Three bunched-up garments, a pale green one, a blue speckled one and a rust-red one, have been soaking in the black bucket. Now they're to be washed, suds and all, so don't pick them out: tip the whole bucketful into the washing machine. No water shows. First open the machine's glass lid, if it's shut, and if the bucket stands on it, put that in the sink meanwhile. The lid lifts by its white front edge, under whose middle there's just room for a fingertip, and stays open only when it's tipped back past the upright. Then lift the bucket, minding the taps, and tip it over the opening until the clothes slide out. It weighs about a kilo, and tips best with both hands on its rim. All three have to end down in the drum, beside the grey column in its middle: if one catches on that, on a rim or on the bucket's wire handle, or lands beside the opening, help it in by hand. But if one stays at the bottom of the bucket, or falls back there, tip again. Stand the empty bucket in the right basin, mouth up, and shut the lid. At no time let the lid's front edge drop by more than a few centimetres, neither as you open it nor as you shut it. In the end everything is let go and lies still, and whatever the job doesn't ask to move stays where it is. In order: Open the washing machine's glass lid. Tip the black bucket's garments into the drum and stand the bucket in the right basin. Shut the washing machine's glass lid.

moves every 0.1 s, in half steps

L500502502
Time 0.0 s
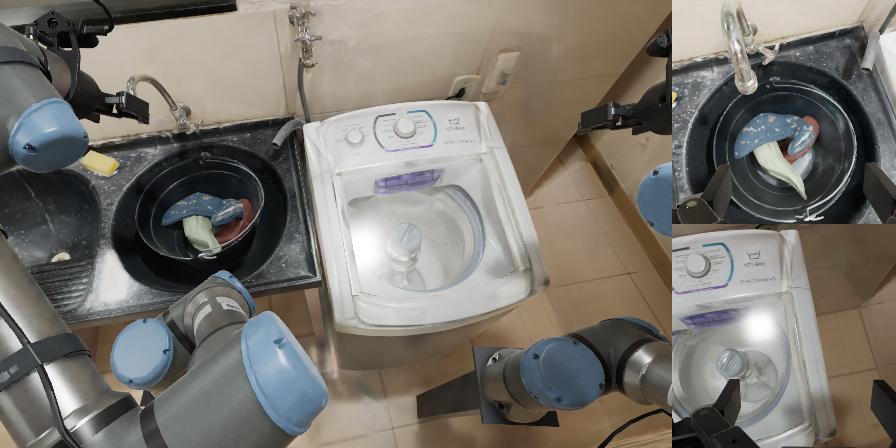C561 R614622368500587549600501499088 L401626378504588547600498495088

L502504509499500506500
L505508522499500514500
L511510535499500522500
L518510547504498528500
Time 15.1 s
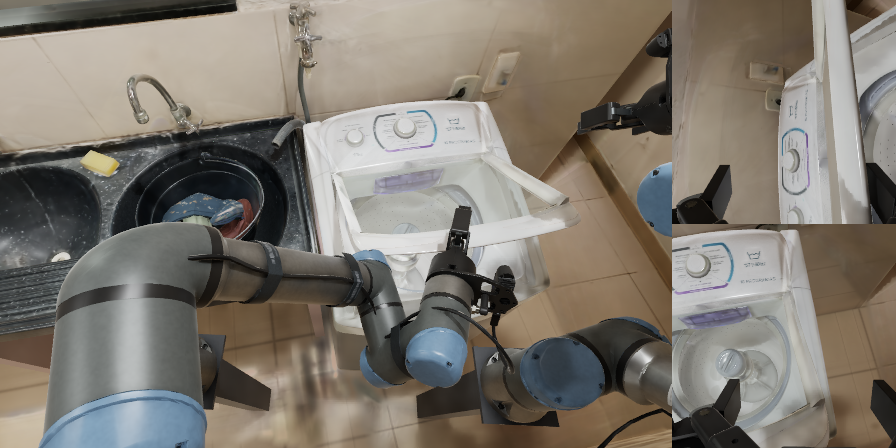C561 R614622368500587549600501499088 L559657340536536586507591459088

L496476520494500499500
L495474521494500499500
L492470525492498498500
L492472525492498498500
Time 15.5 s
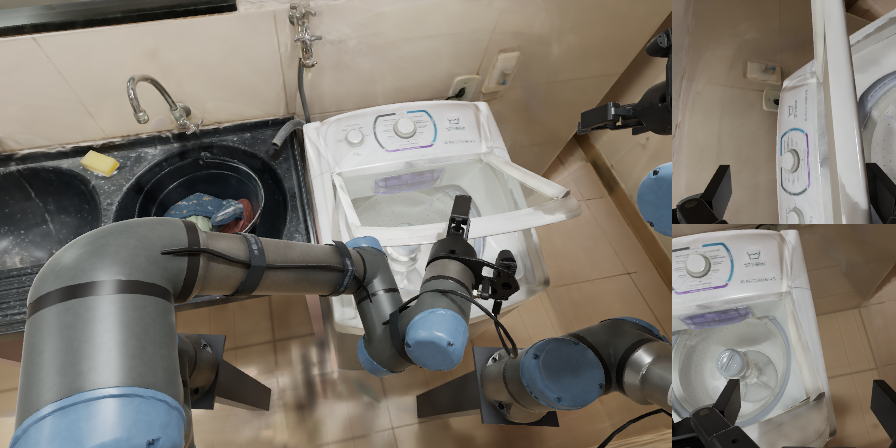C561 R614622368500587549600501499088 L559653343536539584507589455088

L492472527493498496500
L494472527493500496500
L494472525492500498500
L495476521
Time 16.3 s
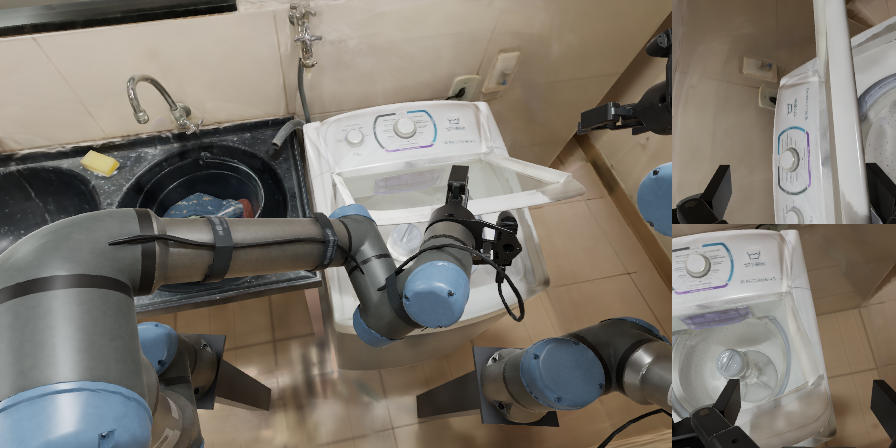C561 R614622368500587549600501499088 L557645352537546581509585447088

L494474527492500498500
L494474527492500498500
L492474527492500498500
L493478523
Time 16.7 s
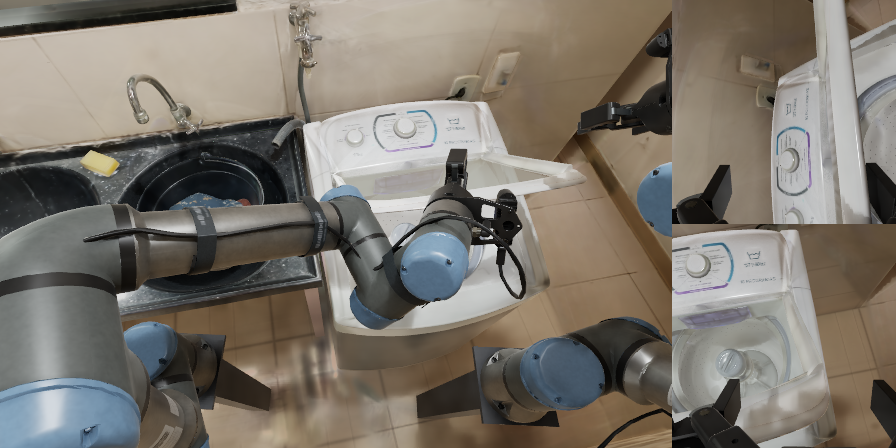C561 R614622368500587549600501499088 L557642356538550578509582443088

L493480523494498499500
L494480525494498499500
L494476529492498498500
L494476529492500498500
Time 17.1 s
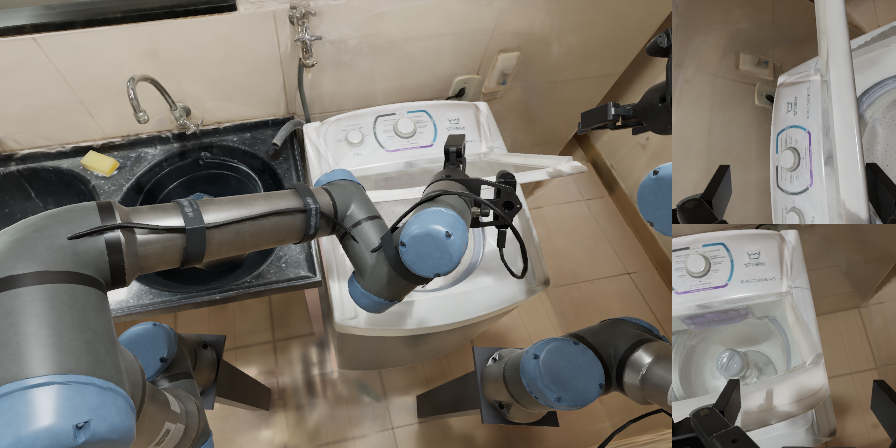C561 R614622368500587549600501499088 L556638360537553576510579440088

L494478529492500498500
L494478529493500496500
L492478529495500497500
L493480523494500499500
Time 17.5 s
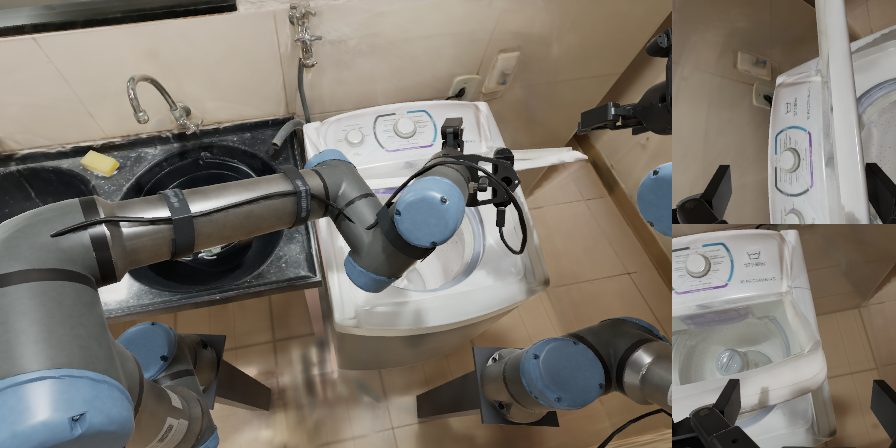C561 R614622368500587549600501499088 L555635365539556573511576436088

L493482523494500499500
L494480525494498499500
L494478529495498497500
L494480529492500498500
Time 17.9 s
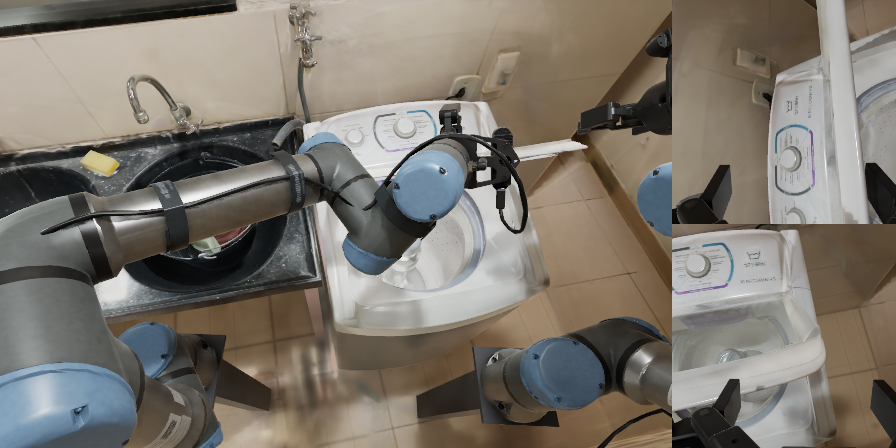C561 R614622368500587549600501499088 L554632369539559571511574433088

L494480529492500498500
L492480529492500498500
L492480529494498499500
L493482523494500499500
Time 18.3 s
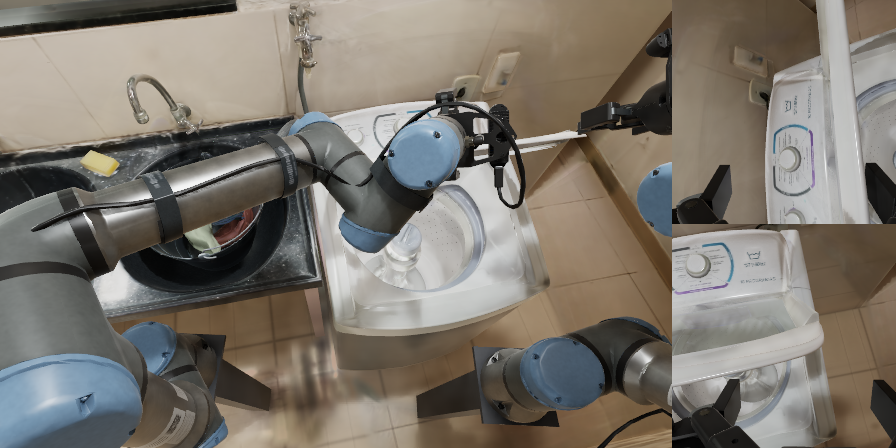C561 R614622368500587549600501499088 L553630374539562568512570430088

L492482525494500499460
L492484525492500498460
L489482530493498496460
L490482528492498498470
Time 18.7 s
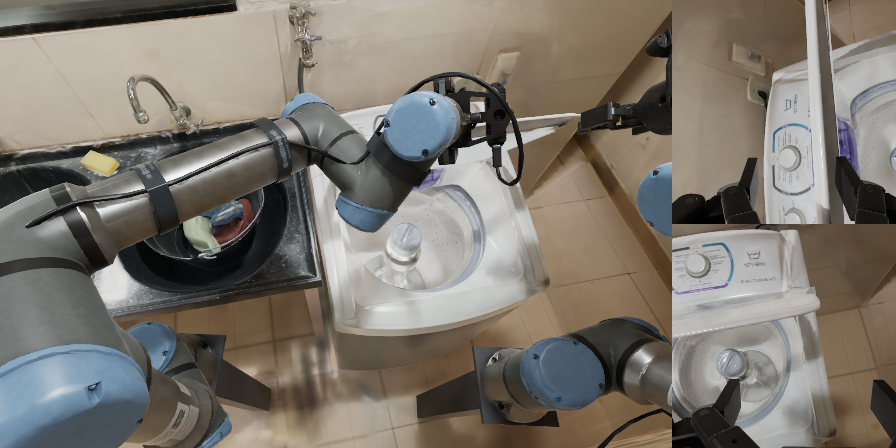C561 R614622368500587549600501499088 L552627379540565565513566426051

L490482528492500498486
L490482528490500498493
L489484530490500498500
L489486524492500498500
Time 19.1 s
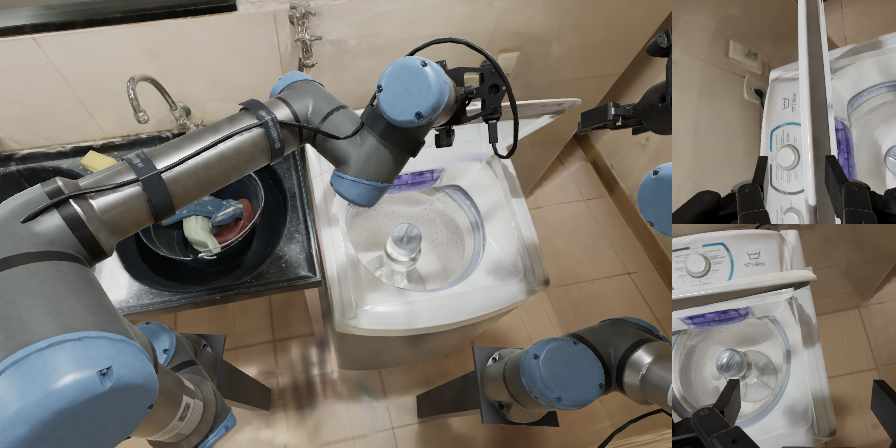C561 R614622368500587549600501499088 L551625384540568561513562422041

L491490525494500499500
L492494527494500499500
L493494533492498498500
L493496533492500498500
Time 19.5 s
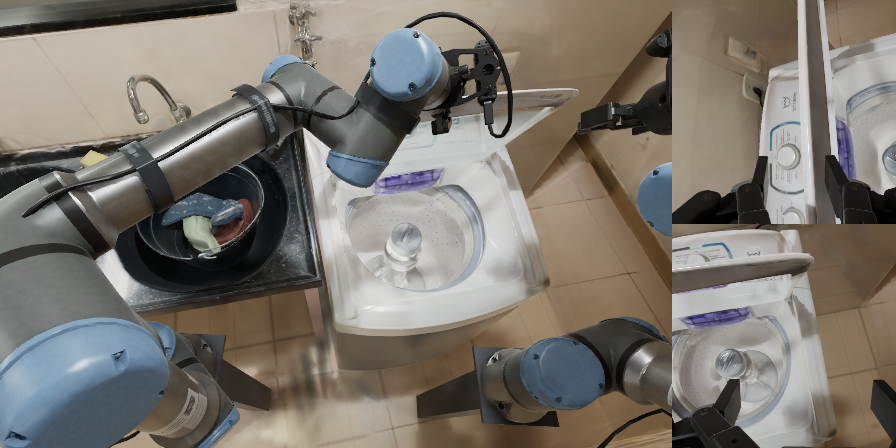C561 R614622368500587549600501499088 L549623389541570558514558420041

L493498533492500498500
L493498533492500498500
L493498533490500498500
L493496533490500498500
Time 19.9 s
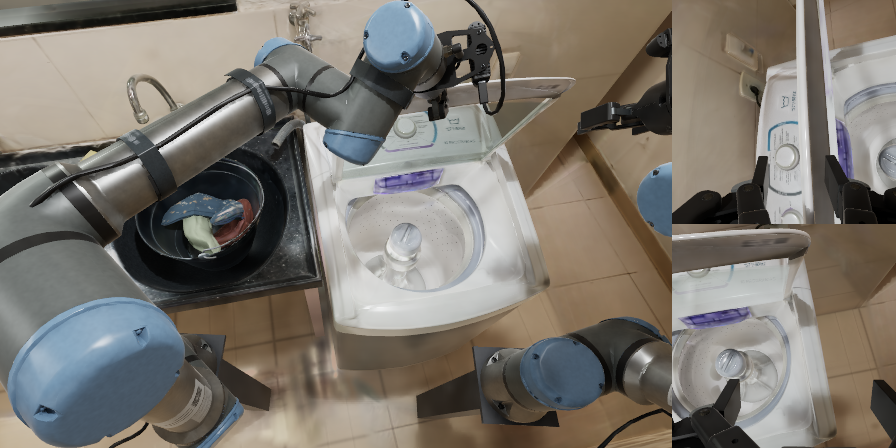C561 R614622368500587549600501499088 L548623395542573554514554417041

L495498521494500499500
L495498521496498501500
L495496523496500501500
L493494533494500499500
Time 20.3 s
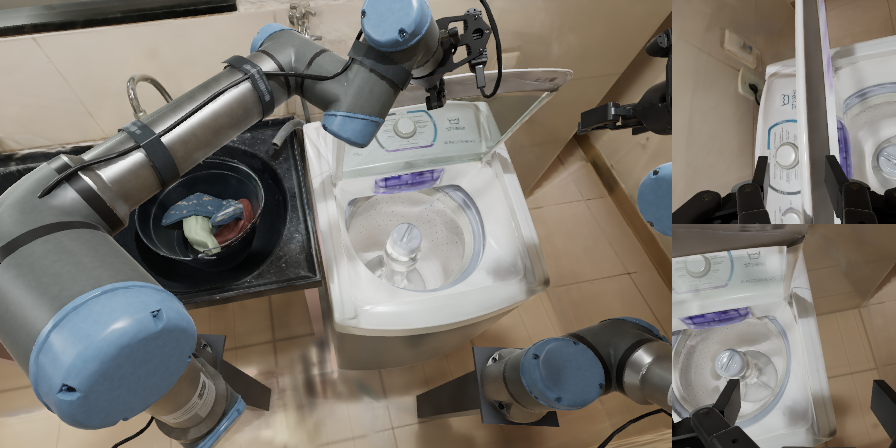C561 R614622368500587549600501499088 L548622399542575552514551415041

L493494533
L493494533494498499500
L493494533494500501500
L493494533494500499500
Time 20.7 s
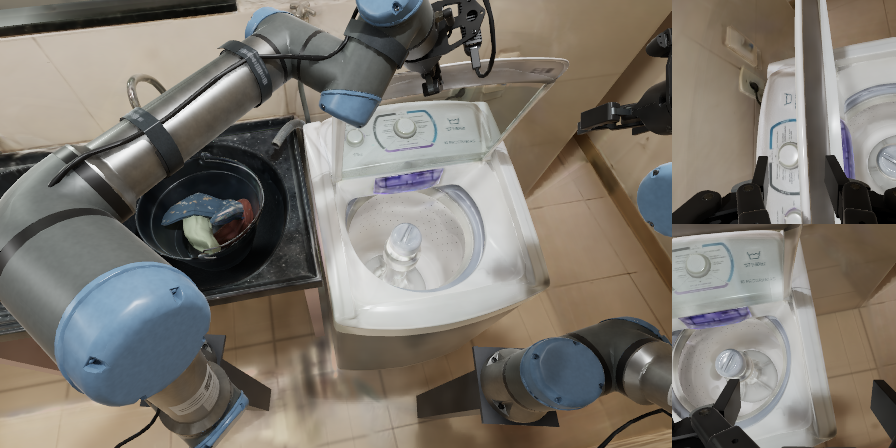C561 R614622368500587549600501499088 L547621405542576549515548413041

L493494531496500499500
L493494531494500499500
L495496532494500499500
L495496534494500499500
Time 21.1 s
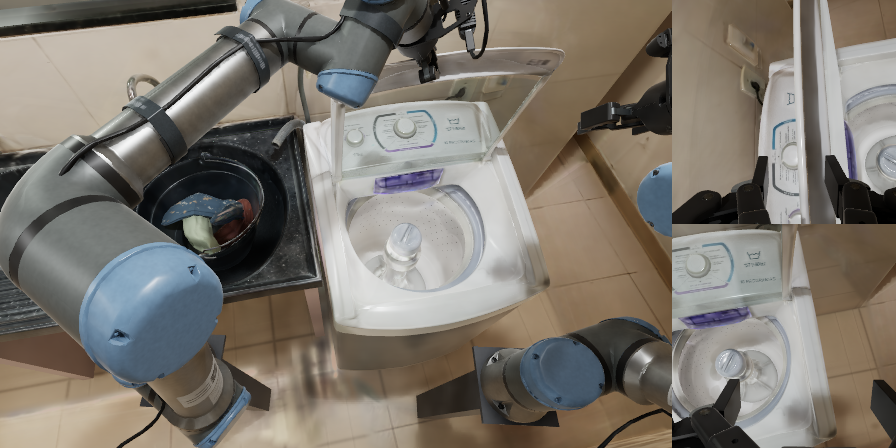C561 R614622368500587549600501499088 L546620410543577546515545412041

L493498531494500499500
L493496533
L493498531494500499500
L493496533
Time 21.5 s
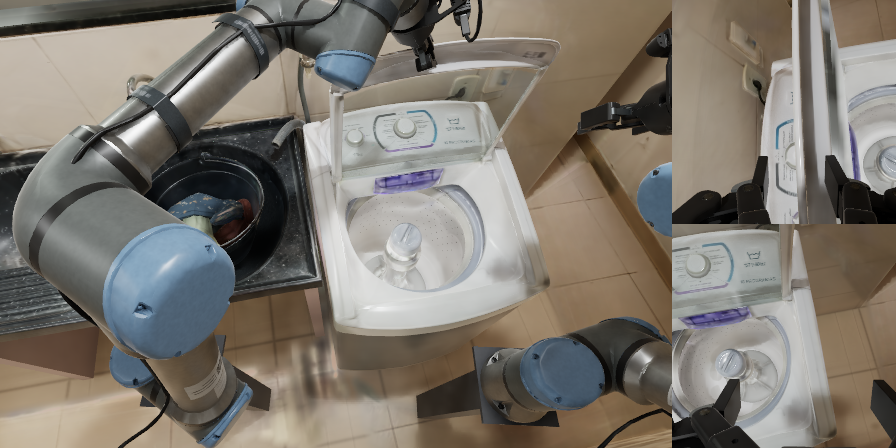C561 R614622368500587549600501499088 L545620416544579544515542410041

L493498531494500499500
L493498531494500499500
L495500532494500499500
L493500531494500499500
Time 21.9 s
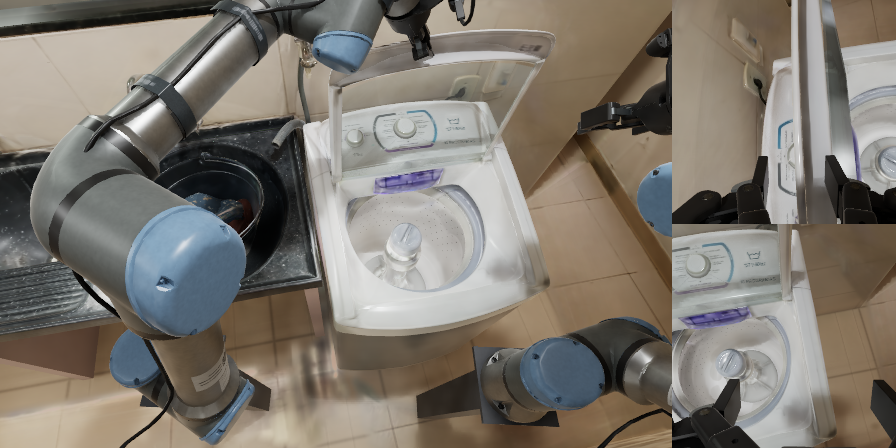C561 R614622368500587549600501499088 L544619422544580541516538409041

L493500531494500501500
L493500531494500501500
L495502534494500499500
L493502533
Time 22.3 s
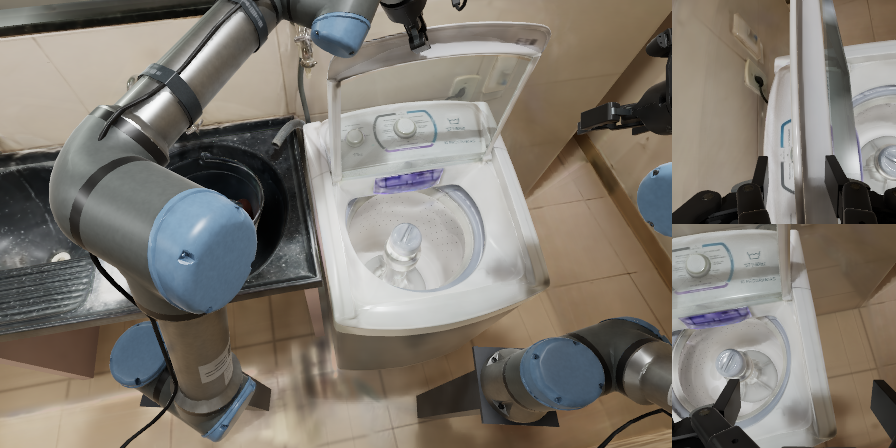C561 R614622368500587549600501499088 L543620428544581538516535408041

L493502531494500499500
L494502529
L495504532494500499500
L493504531494500499500
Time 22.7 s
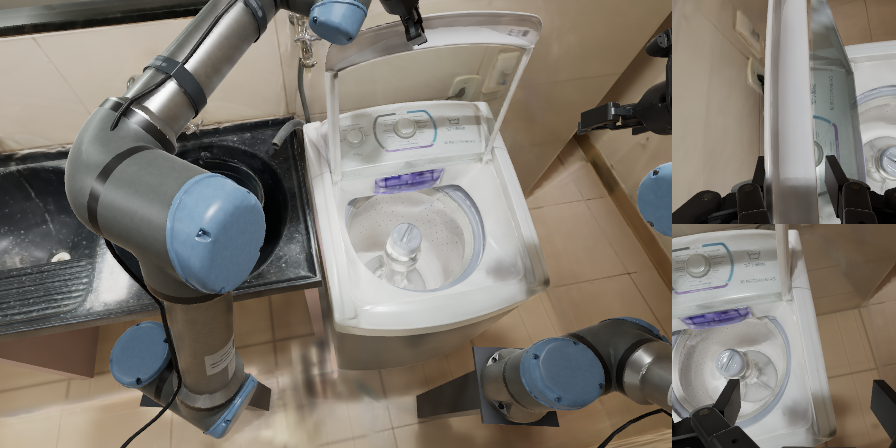C561 R614622368500587549600501499088 L542620433545582536516532407041

L493504531494500499500
L493504531494500499500
L495504532494500499500
L495504534494500499500
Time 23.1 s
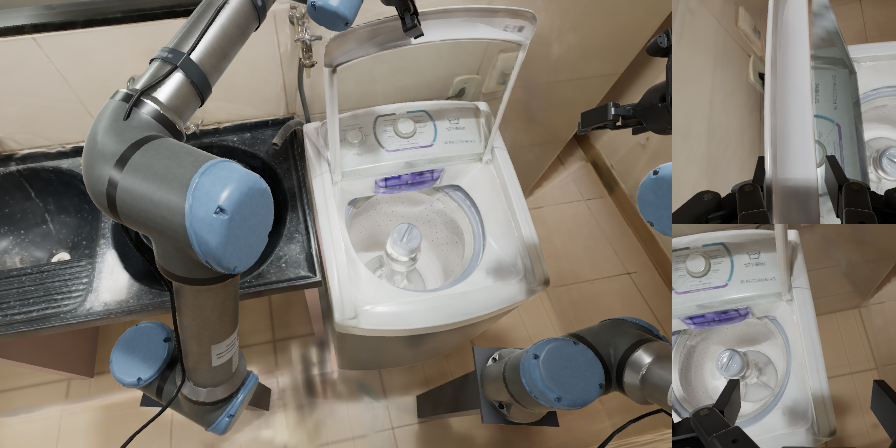C561 R614622368500587549600501499088 L541621439545583532516528405041

L494504529494500499500
L493506531
L494506529494500499500
L495508532494500499500
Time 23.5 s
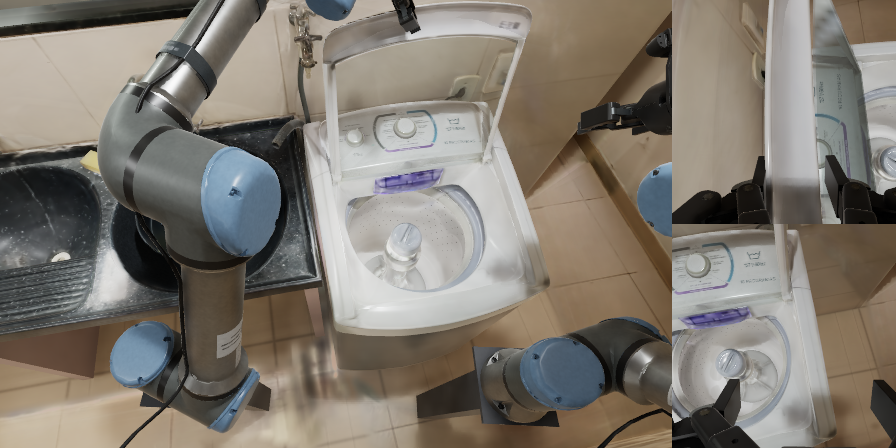C561 R614622368500587549600501499088 L540622445546584530516525405041

L494508529494500499500
L493508531494500499500
L494508529494500499500
L495506521
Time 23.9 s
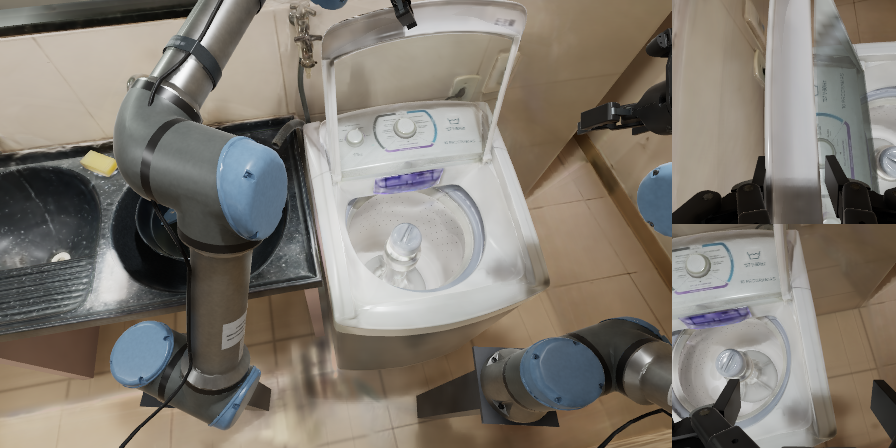C561 R614622368500587549600501499088 L539623450547584527516522404041

L496504518496500499500
L496504520
L497504522496500499514
L500504518496500499514
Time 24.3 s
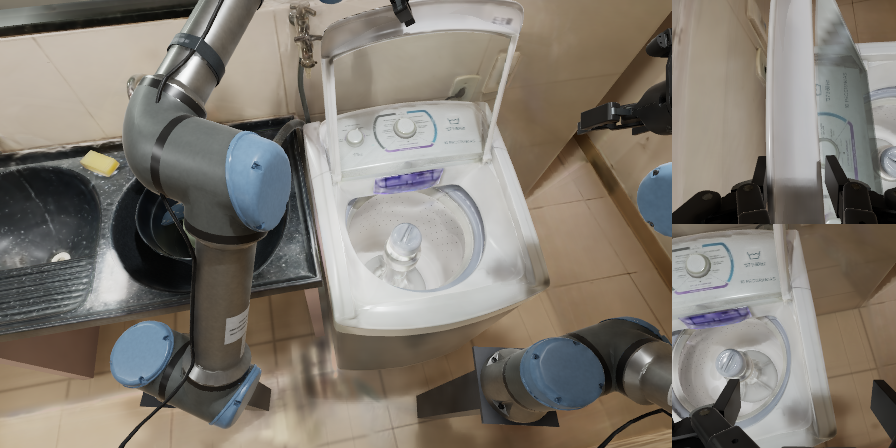C561 R614622368500587549600501499088 L538624454547585525516520403047

L491494512503498505514
L480486508510498512500
L472478504513496515500
L480478500510498512500
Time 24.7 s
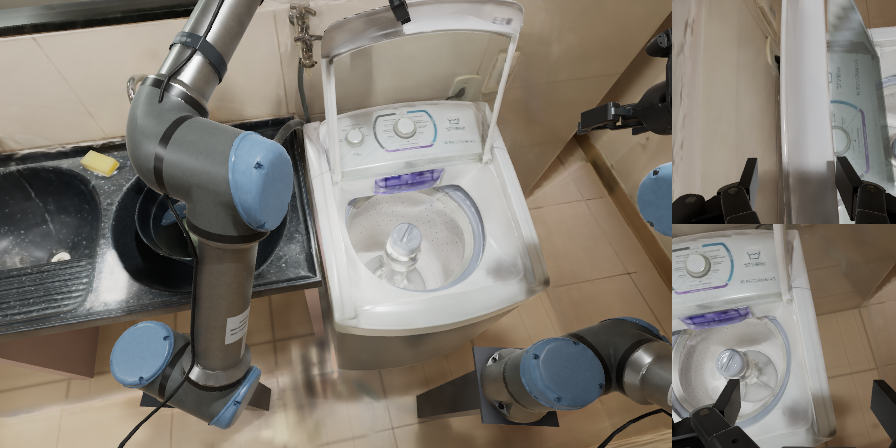C561 R614622368500587549600501499088 L535622456541586530516525405055

L484474497511498506500
L488472491512500503500
L488466489514500501500
L488468489512500503500
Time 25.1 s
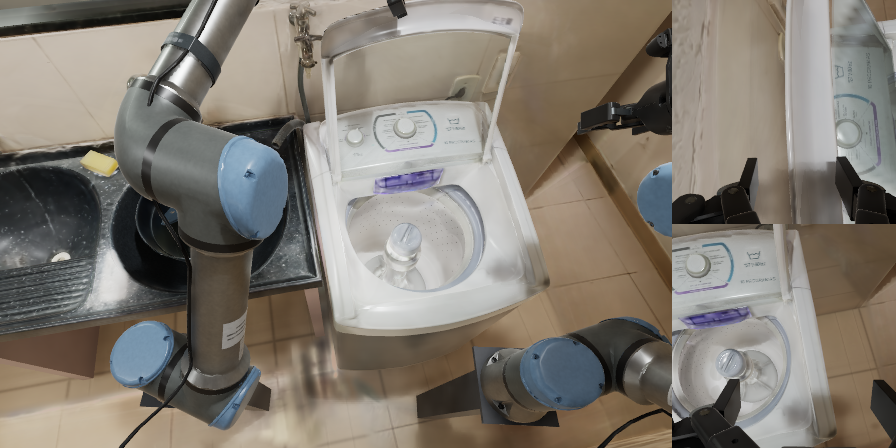C561 R614622368500587549600501499088 L533618455538585537516533407055

L488468489514500503500
L490478492508500502500
L495486495
L498494498
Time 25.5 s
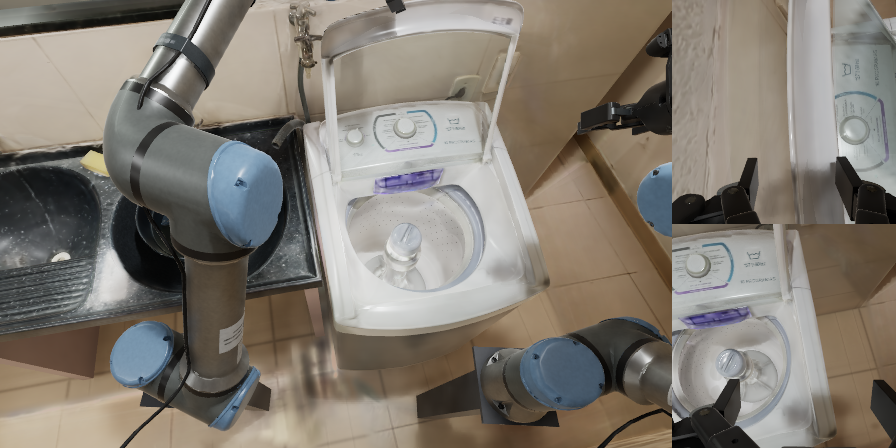C561 R614622368500587549600501499088 L531614453537583540516537409055

hold
hold
hold
L493500496500498498500
L474496486499488496500
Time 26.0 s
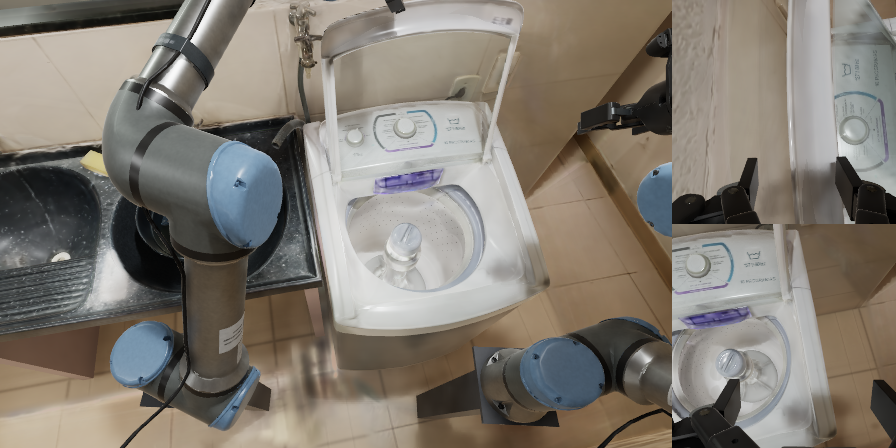C561 R614622368500587549600501499088 L531614453538583541517537409055

L448488468497474493500
L421484450494462490500
L400488433492454488500
L388496420493450484500
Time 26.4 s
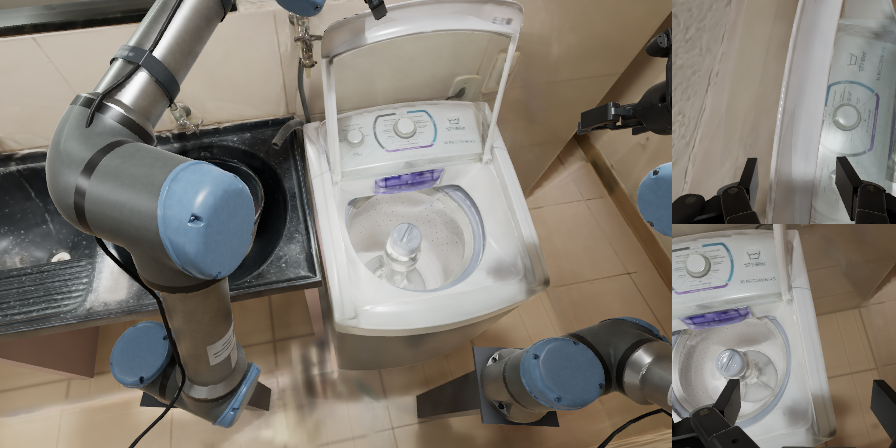C561 R614622368500587549600501499088 L516613443532583546541531414055

L385504407495446485500
L388514402496446483500
L396522404496450483500
L409528412497456485500
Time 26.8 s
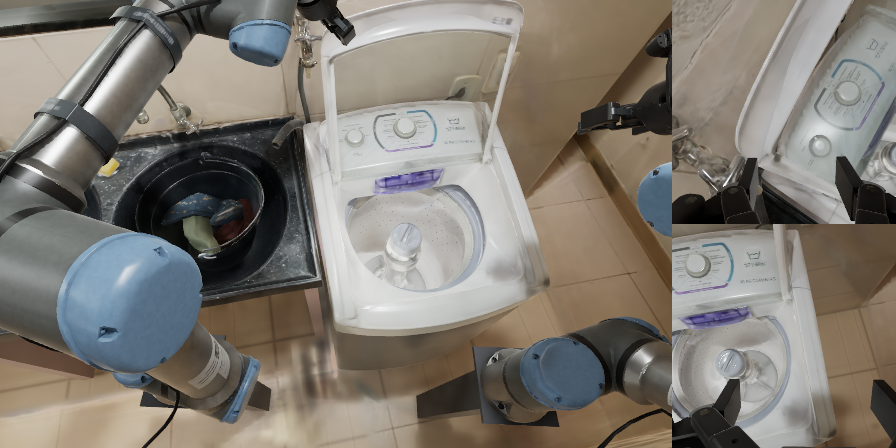C561 R614622368500587549600501499088 L497616426525581552569523432055

L429526431498466489500
L456518456499478494500
L480506481501490496500
L495500495
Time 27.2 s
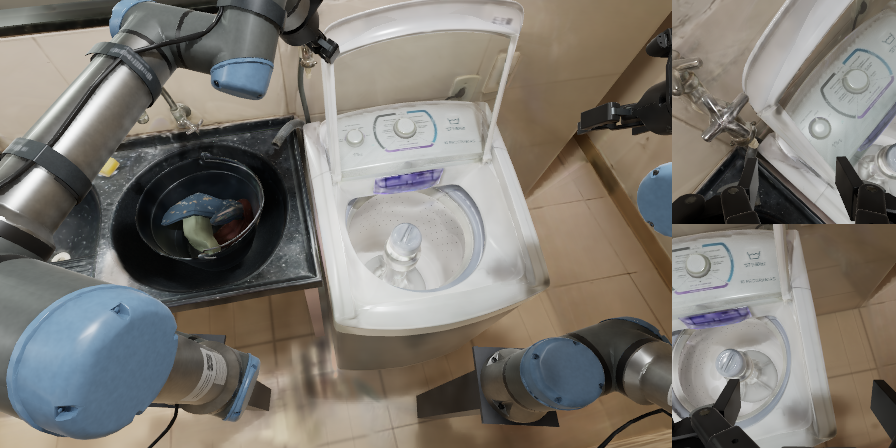C561 R614622368500587549600501499088 L489619418521581555578519441055

hold
hold
hold
L489532504494496501500
L459616508480482506500
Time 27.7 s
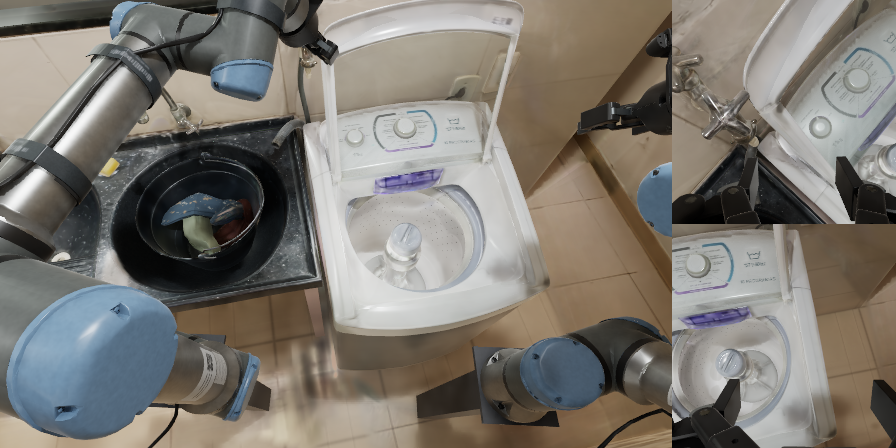C561 R614622368500587549600501499088 L488623419520582554580518442055

L416728500461464512500
L375816473447448517500
L410720472463462512500
L398726441462460516500
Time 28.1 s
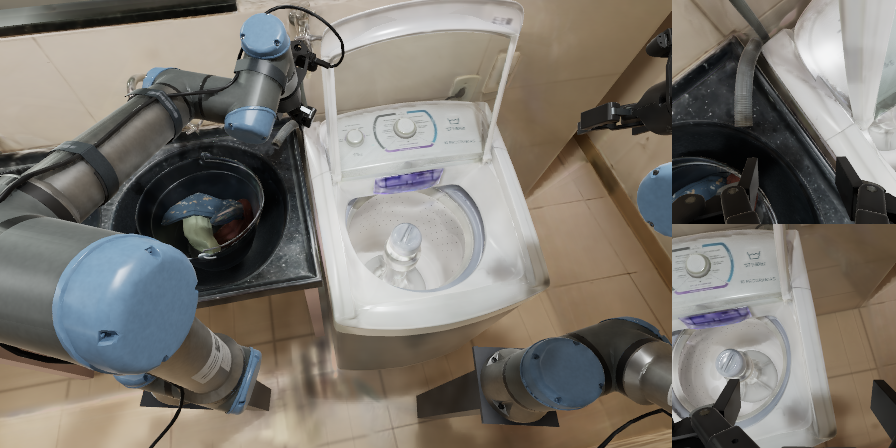C561 R614622368500587549600501499088 L470668415501595533591513461055

L382744404456456521500
L396712412461462518500
L409666402468466517500
L420638397469470518500
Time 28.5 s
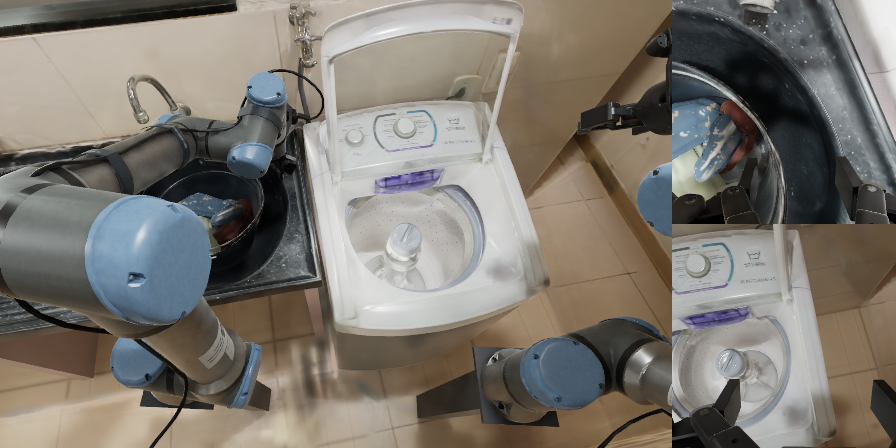C561 R614622368500587549600501499088 L452705398484598508596517480055

L420638390469472518500
L466556452488488510500
L490514488
hold
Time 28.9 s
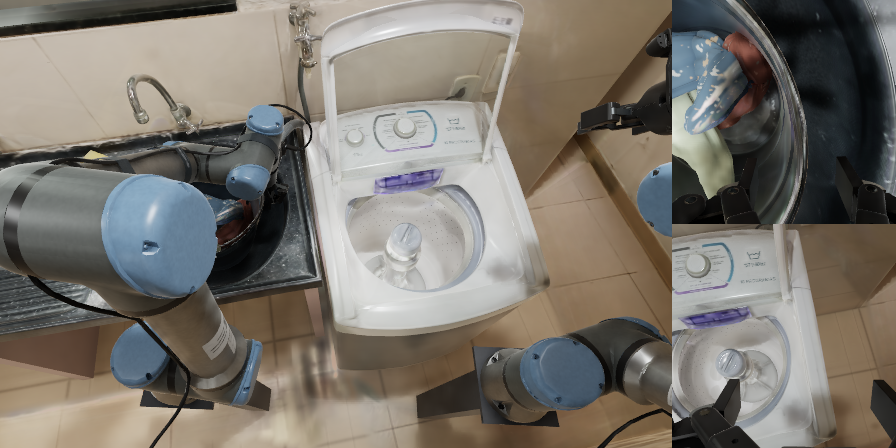C561 R614622368500587549600501499088 L444717388478597497597522487055

hold
hold
L498512502500500500490
L496524501500498500490
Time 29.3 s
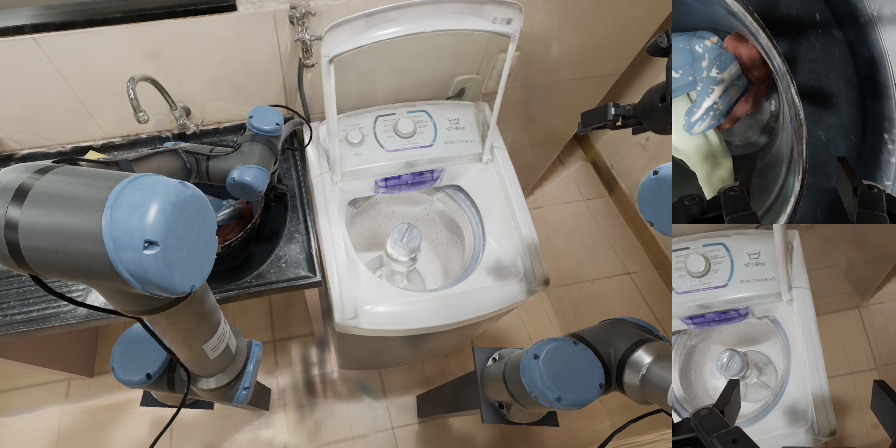C561 R614622368500587549600501499088 L444718388478597497597522487050

L493534503500498500491
L493534503500496500500
L493532505
L495526503
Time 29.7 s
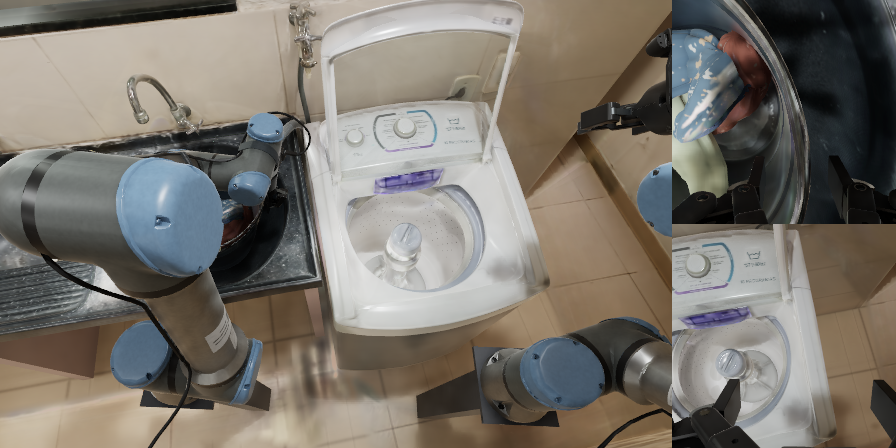C561 R614622368500587549600501499088 L443723389478597497597522488045

L493528503498498500500
L494530501
L493534503500496500500
L493532503
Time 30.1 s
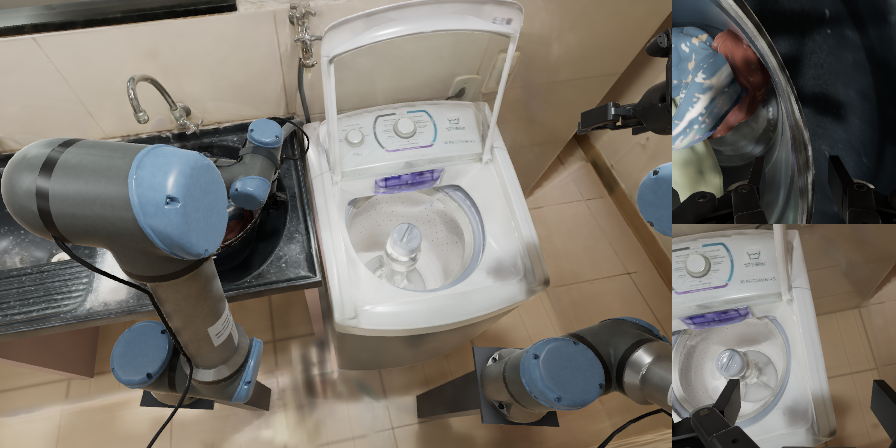C561 R614622368500587549600501499088 L442729389478597496597522490045

L493532503500496500500
L493526503
L498516502500498500460
L498506500500498500460
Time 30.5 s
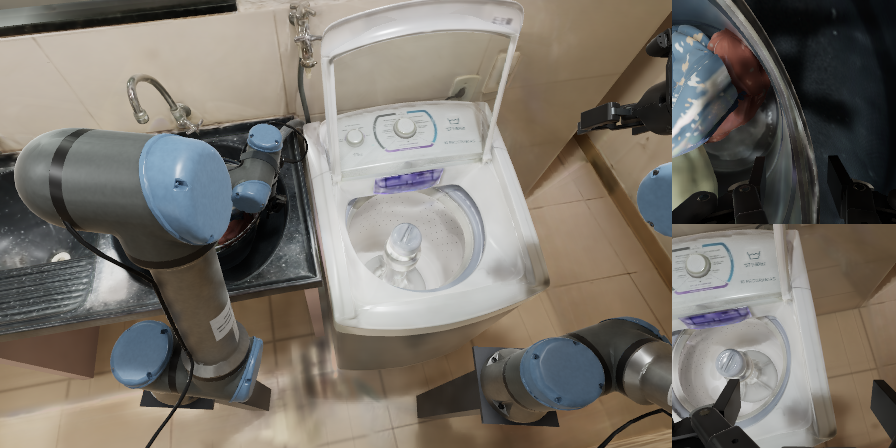C561 R614622368500587549600501499088 L441733390478597496597522491037

L500502500500498500460
L500500500498500500472
L500500500500500500488
L500500500500500500493
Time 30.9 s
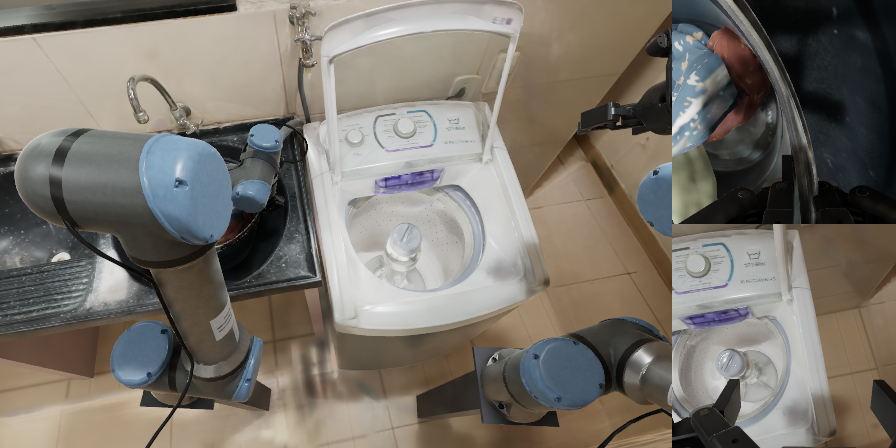C561 R614622368500587549600501499088 L441733389478597496597522491008

L500500500500500500493
L500500500500500500493
hold
hold
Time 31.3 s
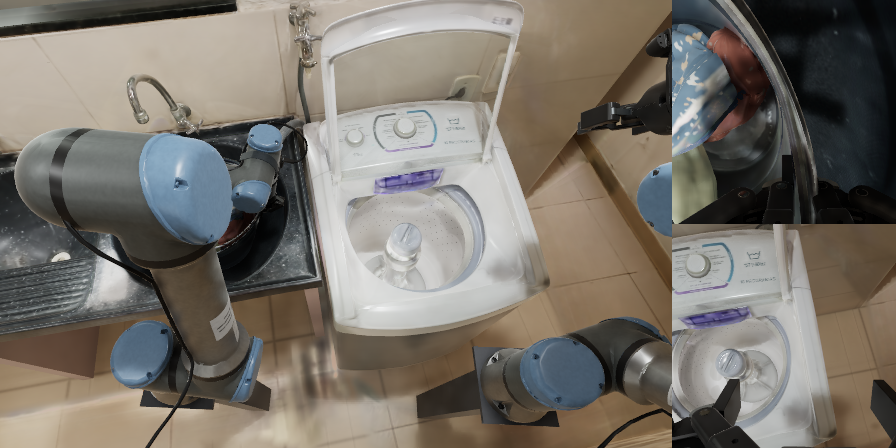C561 R614622368500587549600501499088 L441733390478597496597522492008

hold
hold
L499488496502500502493
L498478491503500505493
L499468487503500507493
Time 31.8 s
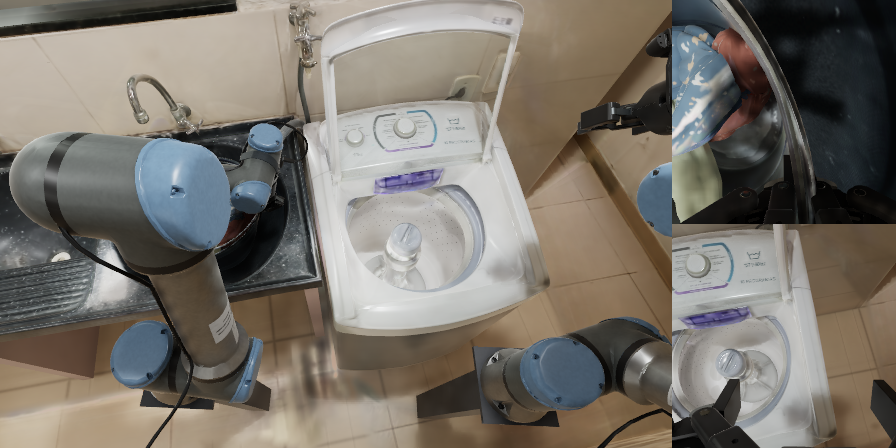C561 R614622368500587549600501499088 L441731388476597497597523492006

L501468488505500507495
L500466492504502509495
L498466491506502510494
L498466491504500509494
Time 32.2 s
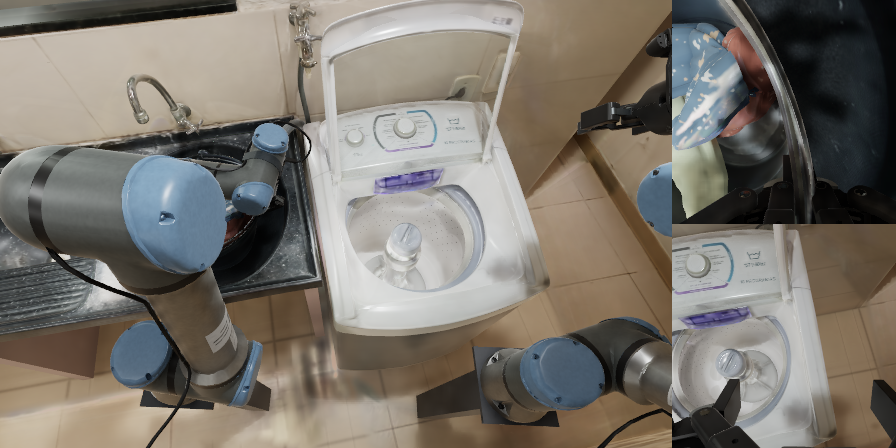C561 R614622368500587549600501499088 L441725386471596499596528492007

L499474496505500505494
L497476497
L496472499503500503494
L495464495503500505494
